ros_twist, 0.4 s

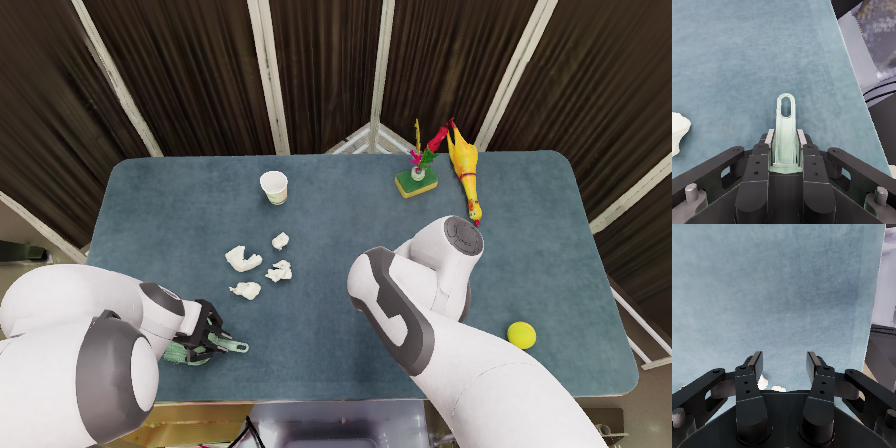R 364 -102 195, 6 33 -94, -98 19 0, 46. L 300 247 44, -10 -50 -86, -98 19 1, 21. Camera 58 -17 1074, 47 -1 -88, -1 -100 0

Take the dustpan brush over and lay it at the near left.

right_twist: {linear: {x: 0.000, y: 0.000, z: 0.000}, angular: {x: 0.00, y: 0.00, z: 0.00}}
right_gripper: {position: 0.046}
left_twist: {linear: {x: -0.001, y: 0.001, z: -0.029}, angular: {x: 0.00, y: 0.00, z: 0.00}}
left_gripper: {position: 0.000}
